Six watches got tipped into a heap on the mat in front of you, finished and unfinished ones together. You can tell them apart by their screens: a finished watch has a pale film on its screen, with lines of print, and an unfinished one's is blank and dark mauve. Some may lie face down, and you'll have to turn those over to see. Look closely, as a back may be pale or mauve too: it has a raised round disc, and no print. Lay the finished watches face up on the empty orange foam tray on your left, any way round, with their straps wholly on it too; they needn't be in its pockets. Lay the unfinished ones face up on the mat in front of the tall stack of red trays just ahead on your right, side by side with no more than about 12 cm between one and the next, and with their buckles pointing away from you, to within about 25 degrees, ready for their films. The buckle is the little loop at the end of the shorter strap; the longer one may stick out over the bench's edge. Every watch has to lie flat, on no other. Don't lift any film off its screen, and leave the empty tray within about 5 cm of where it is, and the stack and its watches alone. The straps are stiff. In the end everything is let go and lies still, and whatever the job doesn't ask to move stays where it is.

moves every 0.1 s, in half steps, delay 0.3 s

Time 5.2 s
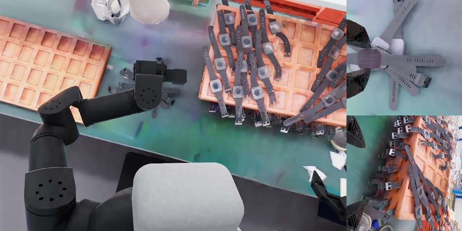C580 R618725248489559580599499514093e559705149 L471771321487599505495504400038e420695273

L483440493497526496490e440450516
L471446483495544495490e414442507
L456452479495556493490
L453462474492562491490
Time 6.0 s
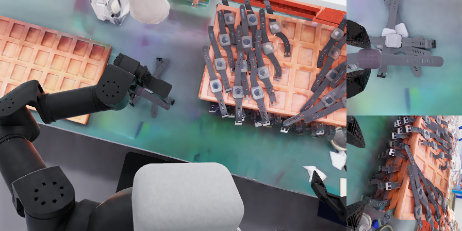C580 R618725248489559580599499514093e559705149 L462755315496600502449499414038e397681272

Le499490506
hold
hold
hold
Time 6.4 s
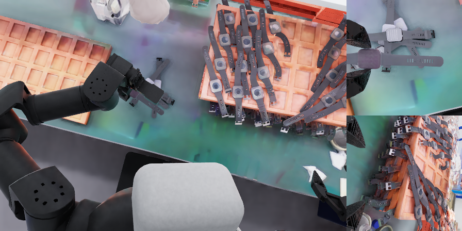C580 R618725248489559580599499514093e559705149 L460754314497600502444499417038e392678270

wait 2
L512502488500510500490
L522506474500520500490
L547512443498542498490
L565518420496560499490
L575522406496568499490
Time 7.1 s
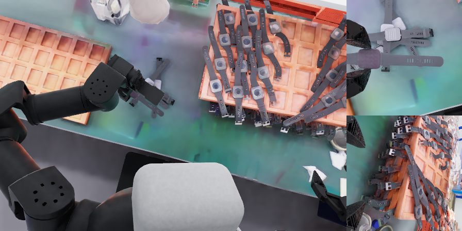C580 R618725248489559580599499514093e559705149 L462755311497600502439499421038e393678270

L577522405498570498490
L579520403498570498490
L579520403498570498490
L579522405498570498490
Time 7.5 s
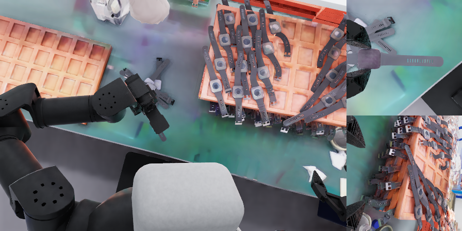C580 R618725248489559580599499514093e559705149 L477759294498600501409499458038e397681272

L579524407498568498490
L586530424500552498490
L593534437500538498490
L598542459500520500490
